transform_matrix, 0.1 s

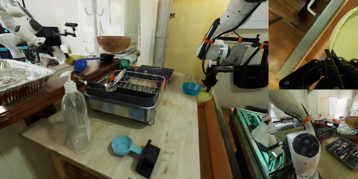R 233 -398 -30, -8 20 -98, 76 64 7, 4. Camera 383 616 387, 36 -82 -45, -91 -42 3
matrix: -0.640 0.764 -0.081 0.233 0.741 0.642 0.196 -0.398 0.202 0.066 -0.977 -0.030; gripper: 0.004

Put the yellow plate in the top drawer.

matrix: -0.748 0.658 0.085 0.254 0.662 0.731 0.163 -0.400 0.045 0.179 -0.983 -0.060; gripper: 0.000
